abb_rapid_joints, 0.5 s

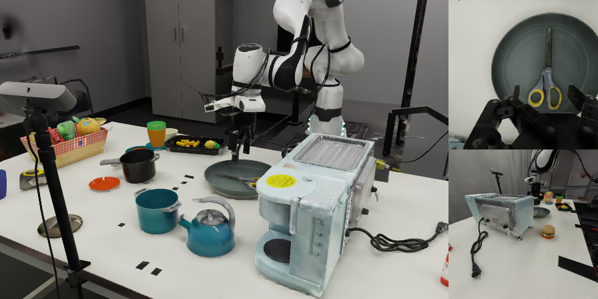R joints -17 23 3 -115 -6 140 -97, 595 -147 104, 2 -5 -100, -100 2 -2, 79. Camera 1616 296 555, -84 -41 -36, -44 90 0
MoveAbsJ [-16.6,22.8,3.4,-114.6,-6.3,140.1,-96.8], vmax, fine, tool0;
g_MoveTo 79.0;

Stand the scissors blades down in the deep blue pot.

MoveAbsJ [-16.9,20.6,3.6,-116.8,-5.9,139.6,-98.9], vmax, fine, tool0;
g_MoveTo 79.2;
